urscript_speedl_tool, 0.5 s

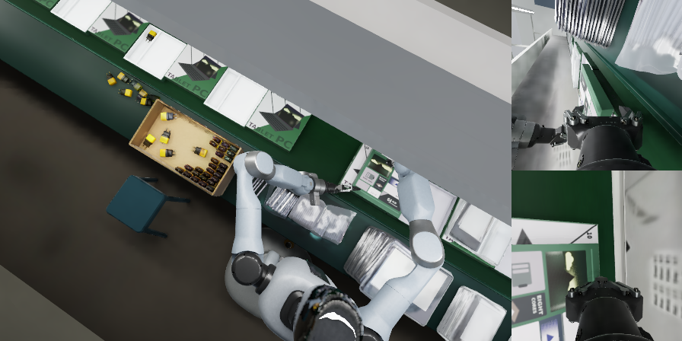R 679 1291 333, 24 90 36, 52 -43 74, 0. L 489 1304 157, 94 35 -4, -35 94 1, 84. Camera 1368, 0 98 19, 100 0 0

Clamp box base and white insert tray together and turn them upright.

speedl(in_tool([-0.026, -0.070, -0.031, 0.10, -0.03, 0.05]), a=5) # right
rq_move(255) # right
speedl(in_tool([0.000, 0.000, 0.000, 0.00, 0.00, 0.00]), a=5) # left
rq_move(48) # left
